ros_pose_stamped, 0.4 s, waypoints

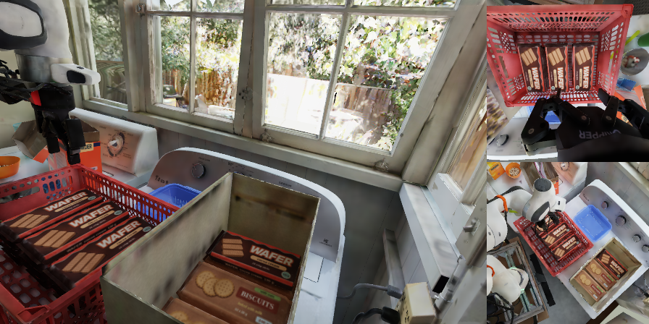R 348 239 235, -1 0 -100, -20 98 0, 88. Camera 240 -392 482, 70 60 -38, 68 -73 11
pose: {position: {x: 0.3481, y: 0.2392, z: 0.2353}, orientation: {x: 0.101, y: -0.995, z: -0.001, w: 0.003}}
gripper: {position: 0.0881}

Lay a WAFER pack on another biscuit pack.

pose: {position: {x: 0.3270, y: 0.2765, z: 0.1327}, orientation: {x: 0.143, y: -0.990, z: 0.000, w: 0.003}}
gripper: {position: 0.0884}
